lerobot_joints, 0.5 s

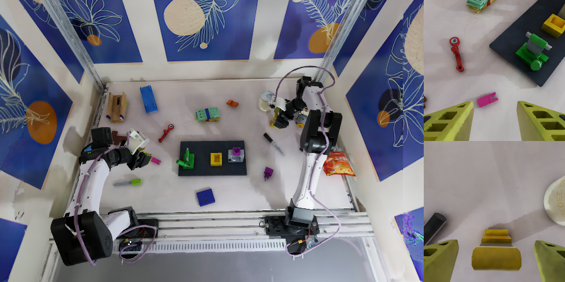R joints -10 134 113 -66 -29 -83, 475 -310 53, 14 48 -87, 96 -28 0, 72. L joints 11 62 43 -43 39 50, 261 249 144, 48 -54 -69, -75 -66 0, 41. Camera -169 -15 949, 51 1 -86, -2 -100 -2
{"right_j1.pos": -10.1, "right_j2.pos": 133.6, "right_j3.pos": 113.4, "right_j4.pos": -66.2, "right_j5.pos": -29.5, "right_j6.pos": -82.9, "right_grip.pos": 77, "left_j1.pos": 11.1, "left_j2.pos": 61.6, "left_j3.pos": 42.8, "left_j4.pos": -42.6, "left_j5.pos": 38.7, "left_j6.pos": 50.5, "left_grip.pos": 44}

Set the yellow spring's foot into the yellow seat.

{"right_j1.pos": -10.1, "right_j2.pos": 133.6, "right_j3.pos": 113.3, "right_j4.pos": -66.1, "right_j5.pos": -29.5, "right_j6.pos": -82.4, "right_grip.pos": 34, "left_j1.pos": 11.1, "left_j2.pos": 61.6, "left_j3.pos": 42.8, "left_j4.pos": -42.6, "left_j5.pos": 38.7, "left_j6.pos": 50.5, "left_grip.pos": 45}
